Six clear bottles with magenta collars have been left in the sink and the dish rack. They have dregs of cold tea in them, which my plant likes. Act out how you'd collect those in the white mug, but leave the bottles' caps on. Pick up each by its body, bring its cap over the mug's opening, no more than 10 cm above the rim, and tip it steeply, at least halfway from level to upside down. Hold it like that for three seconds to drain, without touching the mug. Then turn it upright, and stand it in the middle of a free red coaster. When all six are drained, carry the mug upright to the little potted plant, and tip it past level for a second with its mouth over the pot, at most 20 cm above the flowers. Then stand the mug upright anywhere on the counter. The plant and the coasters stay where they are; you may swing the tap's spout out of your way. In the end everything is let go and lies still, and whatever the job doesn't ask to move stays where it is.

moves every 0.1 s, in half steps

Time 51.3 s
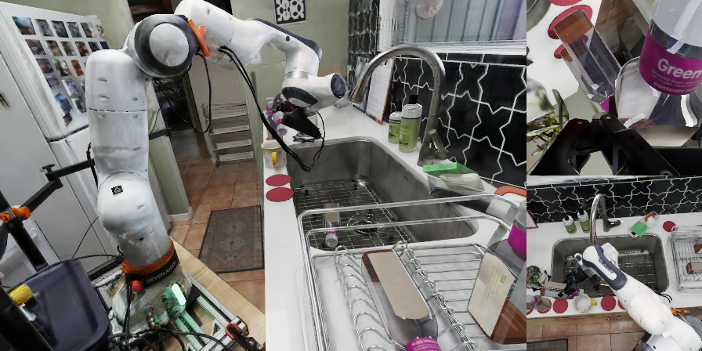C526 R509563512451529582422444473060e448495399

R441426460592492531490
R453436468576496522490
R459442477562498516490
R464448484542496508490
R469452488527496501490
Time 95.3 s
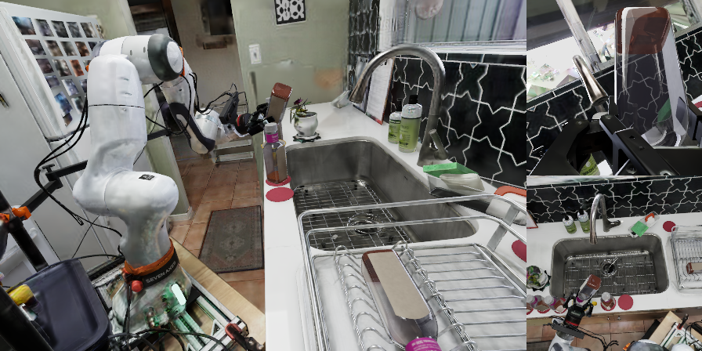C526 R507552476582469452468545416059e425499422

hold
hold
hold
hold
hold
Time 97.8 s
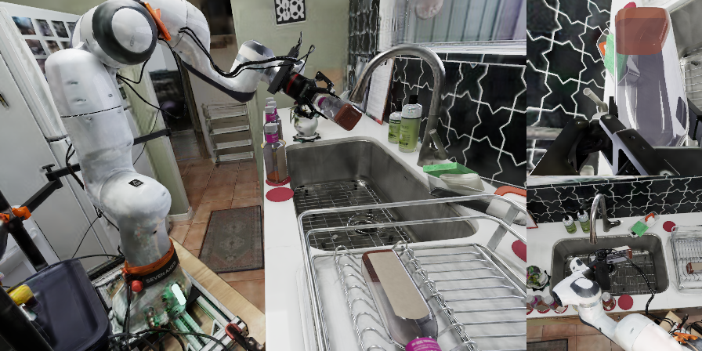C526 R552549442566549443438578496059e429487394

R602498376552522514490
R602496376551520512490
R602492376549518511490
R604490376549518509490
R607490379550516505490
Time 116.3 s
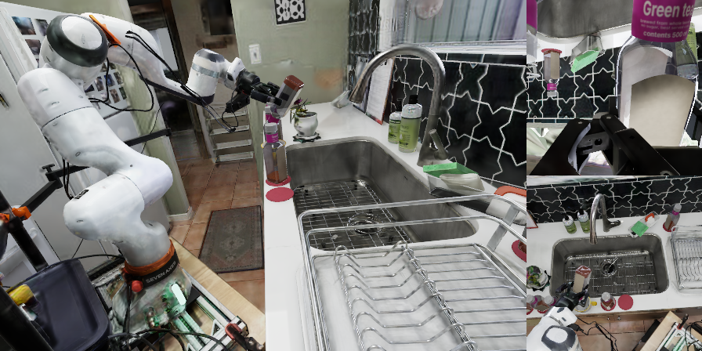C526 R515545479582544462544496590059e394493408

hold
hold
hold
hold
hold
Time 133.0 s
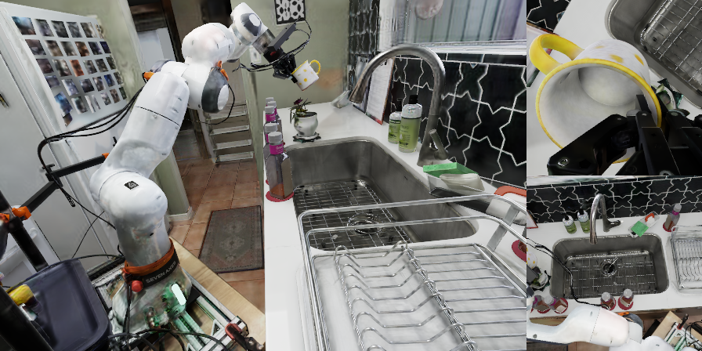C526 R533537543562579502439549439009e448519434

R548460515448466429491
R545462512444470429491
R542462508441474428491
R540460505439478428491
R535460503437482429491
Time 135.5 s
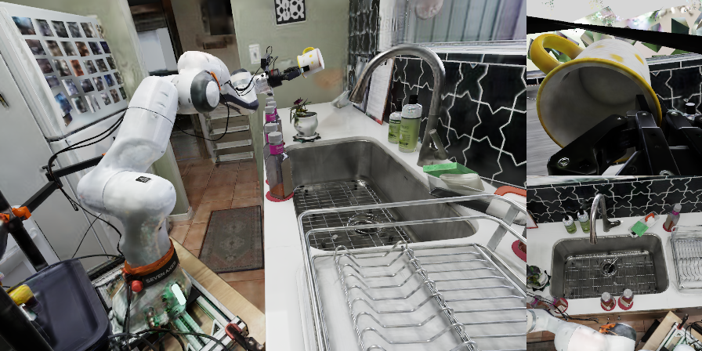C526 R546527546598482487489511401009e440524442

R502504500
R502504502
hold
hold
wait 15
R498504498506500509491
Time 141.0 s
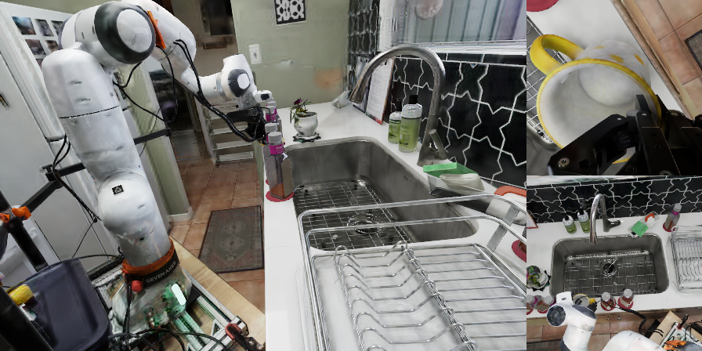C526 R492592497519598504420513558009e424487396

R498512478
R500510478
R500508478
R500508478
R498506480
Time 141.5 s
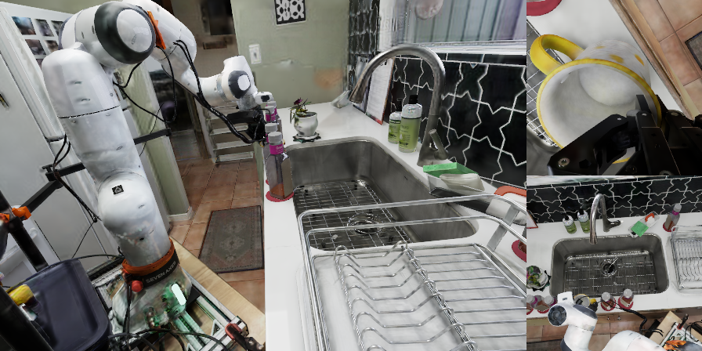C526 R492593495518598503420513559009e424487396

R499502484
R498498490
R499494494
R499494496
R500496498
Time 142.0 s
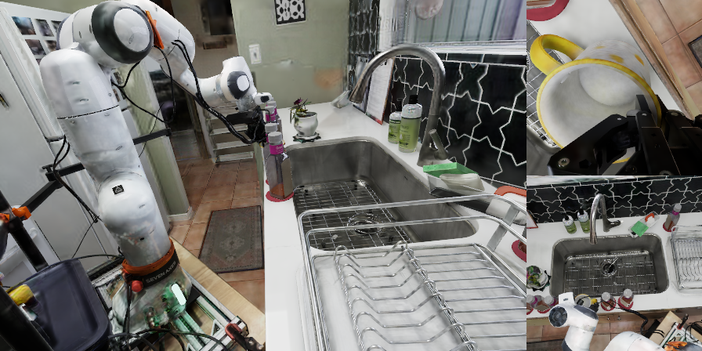C526 R492593494519598502420515558009e423487395

hold
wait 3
R500506500
R500510500
R500510500498500500533
R500508502500500500533
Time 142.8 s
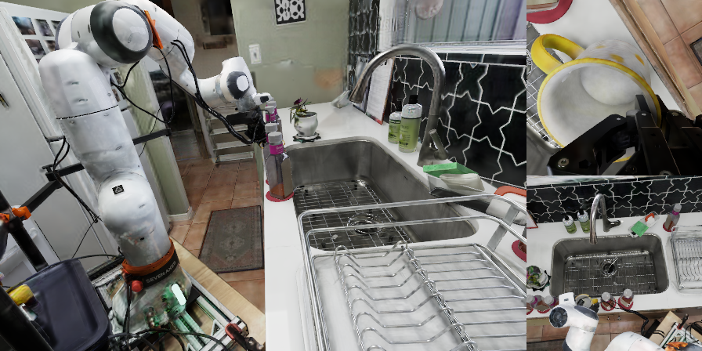C526 R492594493520598502420515558014e423487395

R499506504500500500532
R499508504500500502524
R499508504500500502515
R499508504500500502507
R499508504
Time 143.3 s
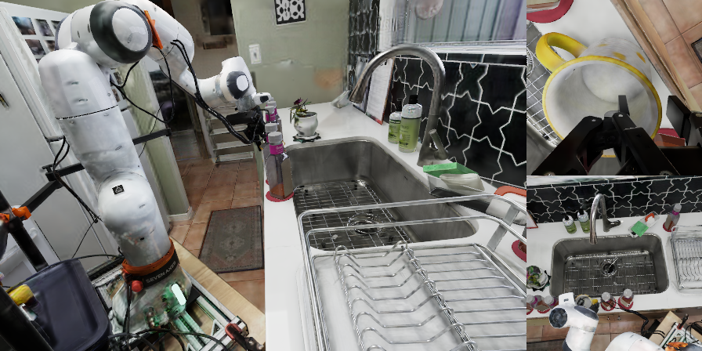C526 R492593493521598501420516558042e423487395

R499508504
R499508504
R499508504
R499508504
R499504504
R499502504
R499478504
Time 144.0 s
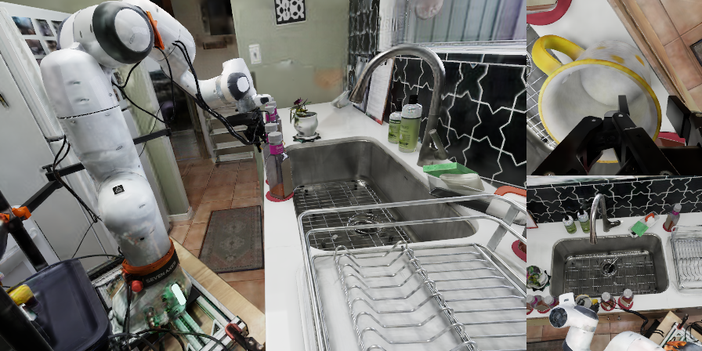C526 R491595493520598501420515558042e423487395

R497456505
R491420504
R483388497
R476364490
R473354487
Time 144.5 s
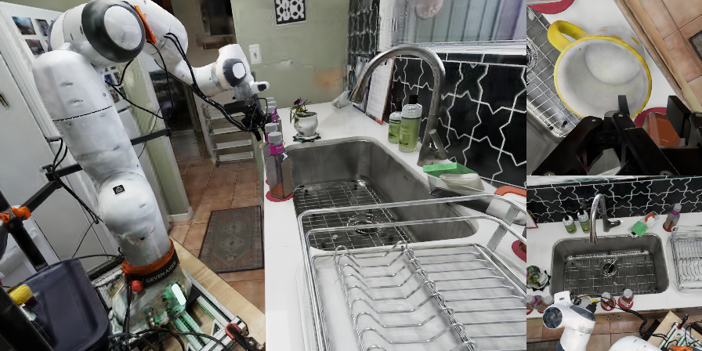C526 R491581495521598502421516559042e420486393

R475376485498498502540
R477404486497498505540
R483446487497496505540
R488474488497496507533
R490492490497496507525
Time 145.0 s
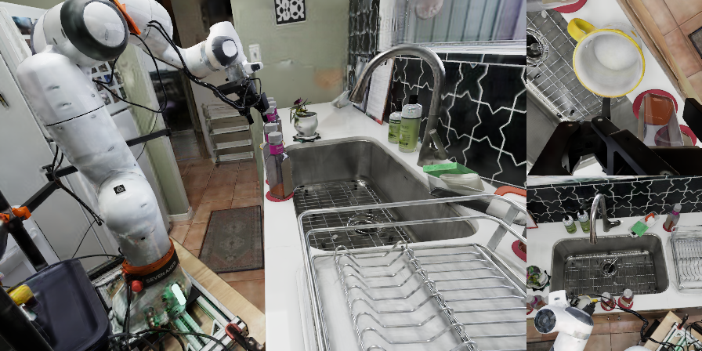C526 R489567495523597502422517560075e414485390

R490496490497496507517
R490494492497496507508
R488494492497496507500
R493494493499498506500
R495492495
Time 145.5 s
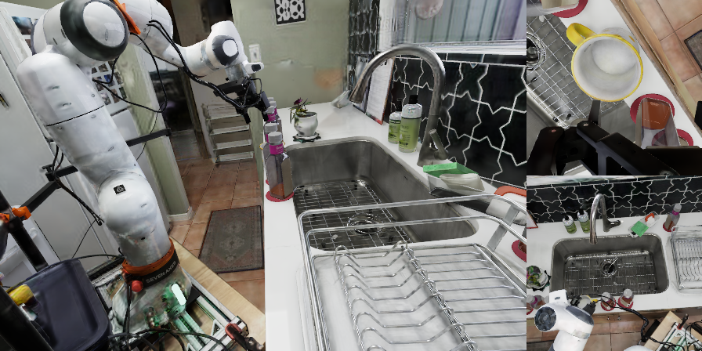C526 R488567494520598502420515559088e415485390

R497494496
R498496498
hold
hold
hold
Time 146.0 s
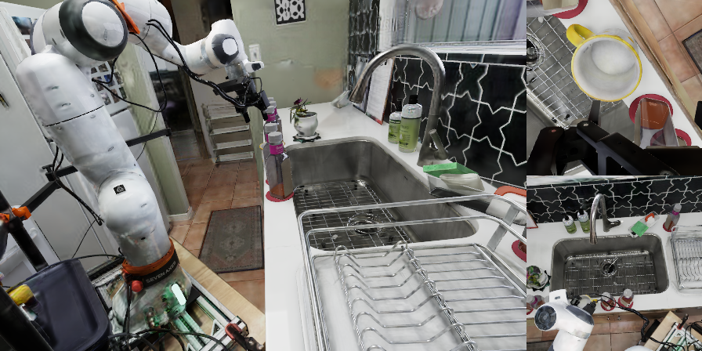C526 R488566494519598502420514559088e414485390

hold
hold
hold
hold
hold
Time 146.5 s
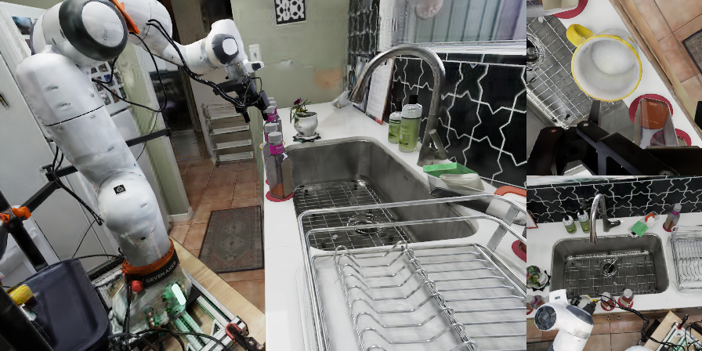C526 R488566494519598502420514559088e414485390

hold
hold
hold
hold
hold
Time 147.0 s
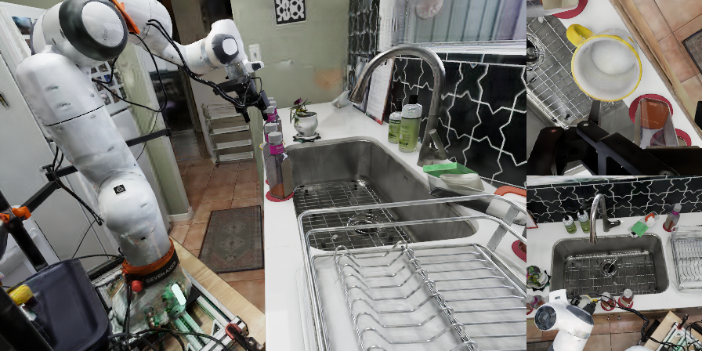C526 R488566494519598502420514559088e414485390

done
